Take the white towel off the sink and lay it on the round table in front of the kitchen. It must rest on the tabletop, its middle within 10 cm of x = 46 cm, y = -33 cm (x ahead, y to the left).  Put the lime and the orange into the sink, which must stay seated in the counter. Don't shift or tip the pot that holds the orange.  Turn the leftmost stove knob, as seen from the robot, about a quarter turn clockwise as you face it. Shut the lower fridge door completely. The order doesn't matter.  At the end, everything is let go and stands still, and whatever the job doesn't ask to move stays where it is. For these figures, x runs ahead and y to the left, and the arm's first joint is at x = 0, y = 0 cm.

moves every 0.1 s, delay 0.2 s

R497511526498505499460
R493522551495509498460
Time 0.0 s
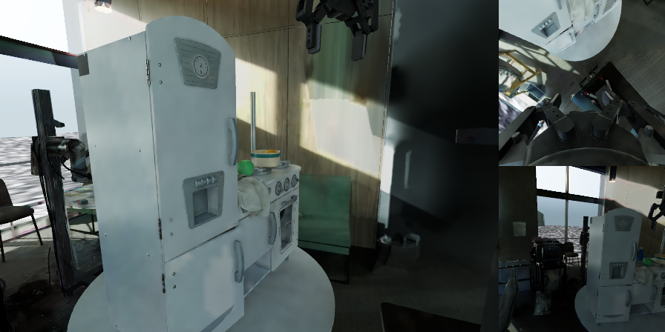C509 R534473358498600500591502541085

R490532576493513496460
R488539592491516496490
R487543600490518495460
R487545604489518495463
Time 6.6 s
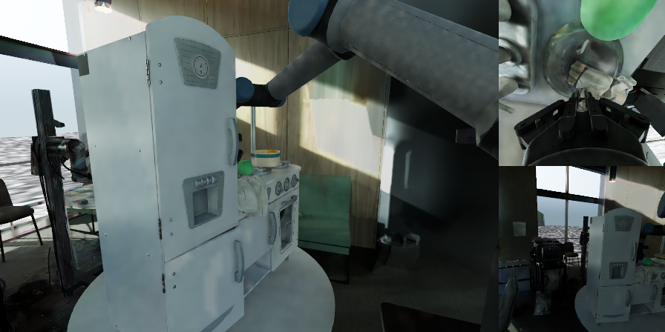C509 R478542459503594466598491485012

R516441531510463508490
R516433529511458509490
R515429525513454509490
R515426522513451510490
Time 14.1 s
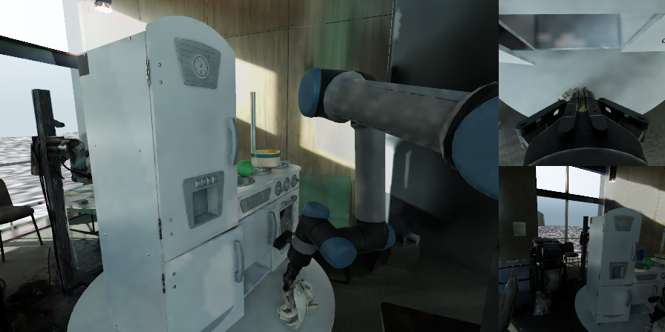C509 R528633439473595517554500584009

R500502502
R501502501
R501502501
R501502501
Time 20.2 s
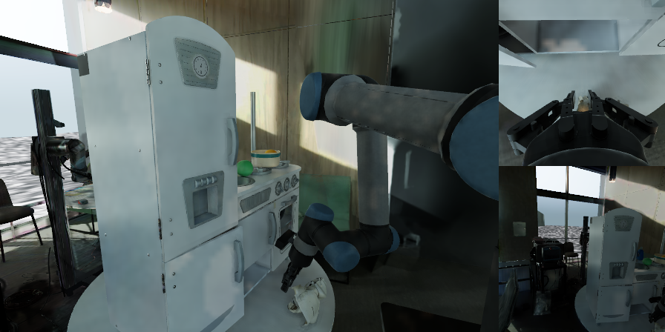C509 R528627438471594519554500584028

R469431455509500515472
R457442439513500521472
R449452427516500526490
R444459421518500529482
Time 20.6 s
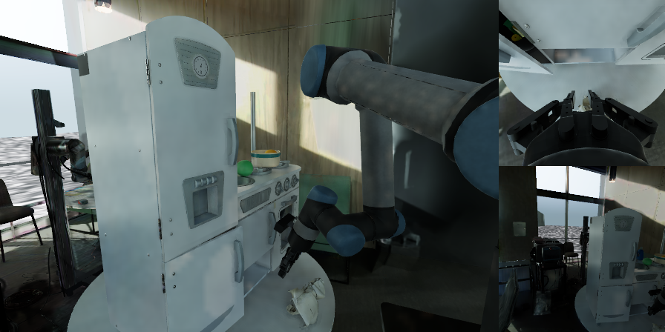C509 R523613430464590524554500584018

R441465417519499530500
R437469425517499527500
R434471434515499524500
R432475456510499518500
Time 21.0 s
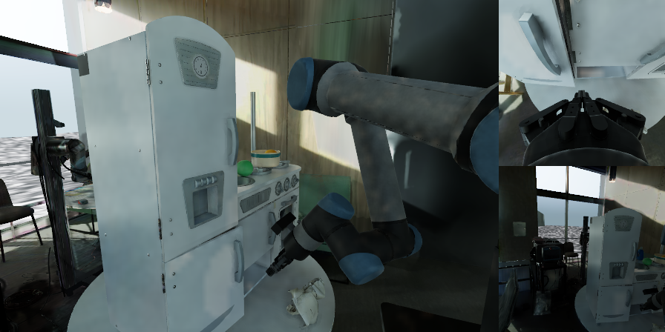C509 R507603411443573538555499584001

R431479475506499512499
R437485492503500507499
R444489503502500504499
R454492510
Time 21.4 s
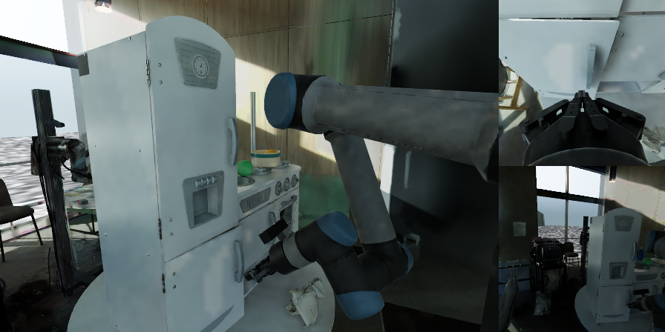C509 R493598402435563542554500584001

R463494513
R473495513
R480496511
R487496509
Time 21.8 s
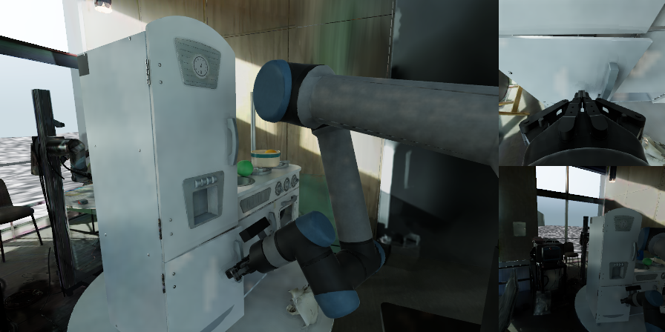C509 R482597404434562543554500584001

R492496506
R495496505
R497497503
R498497503
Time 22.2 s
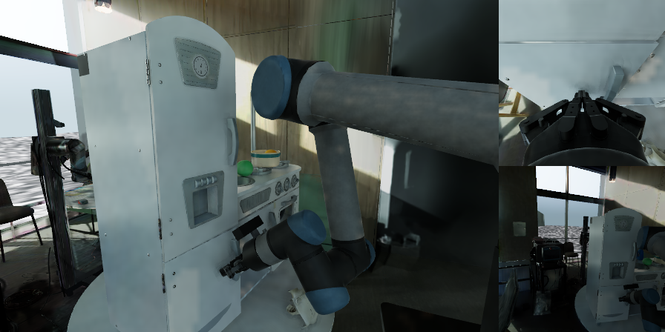C509 R480597406434562543554500584001

R498497503
R498497502
R499498502
R499498501
hold
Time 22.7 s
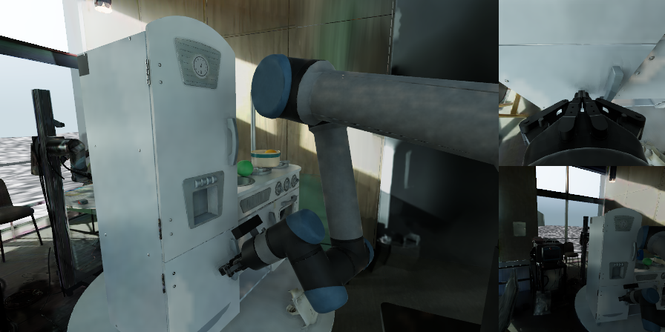C509 R480596406434561543554500584001

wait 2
R500501500
R499501500
hold
R498501501
R498501501
R498501501
R498500502
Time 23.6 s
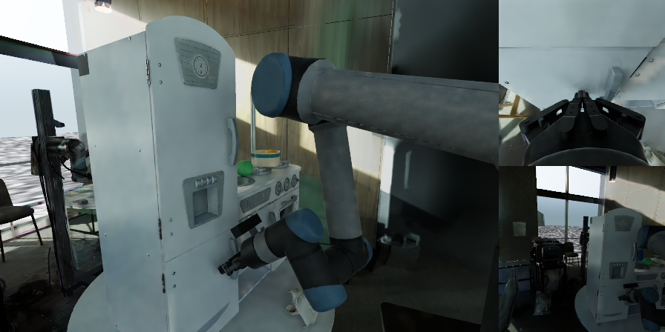C509 R479596407434561543554500584001

R497500502
R498500502
R498500502
R497500502
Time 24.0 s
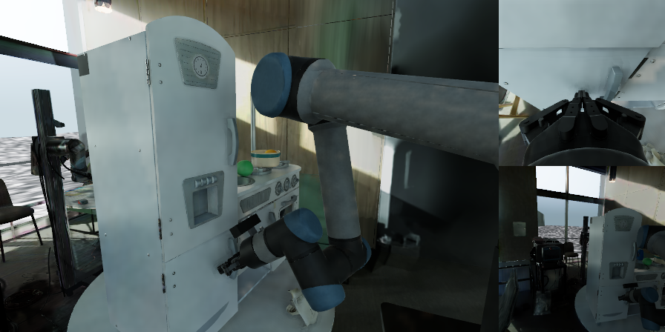C509 R478596407434561543554500584001

R498500501
R498500501
R498500501
R500500500
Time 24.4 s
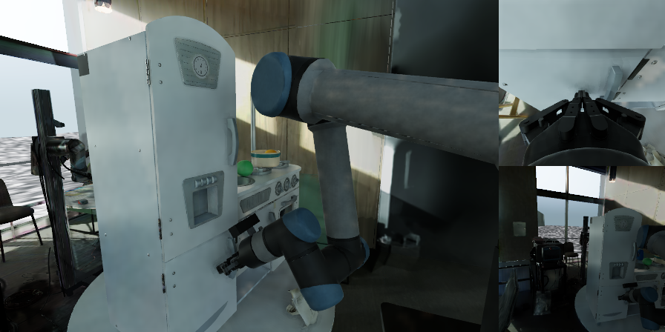C509 R478596407434561543554500584001

hold
R501499500
R502499499
R502499499
R502499499
R523498490
R543497482
R565493481502500501540
R580490482503499502540
R584481504508498504540
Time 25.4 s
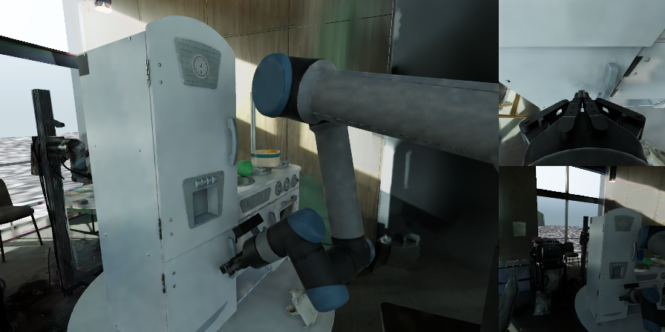C509 R484595405434561544555499584001

R584473525513497507540
R580465547517496509535
R577460562520496511520
R573458571522496512506
